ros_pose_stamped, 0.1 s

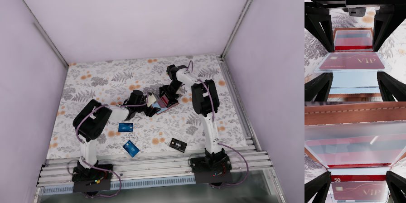R 385 -104 25, -22 42 -88, -91 -41 3, 84. L 357 -50 32, 34 -76 -55, -91 -42 1, 70. Camera -119 -12 912, 50 -1 -87, -7 -100 -2
right_pose: {position: {x: 0.3849, y: -0.1043, z: 0.0247}, orientation: {x: -0.813, y: 0.527, z: 0.214, w: 0.123}}
right_gripper: {position: 0.0841}
left_pose: {position: {x: 0.3570, y: -0.0499, z: 0.0321}, orientation: {x: 0.742, y: -0.472, z: 0.397, w: 0.261}}
left_gripper: {position: 0.0703}

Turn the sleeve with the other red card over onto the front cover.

right_gripper: {position: 0.0697}
left_pose: {position: {x: 0.3618, y: -0.0518, z: 0.0320}, orientation: {x: 0.749, y: -0.467, z: 0.396, w: 0.253}}
left_gripper: {position: 0.0699}
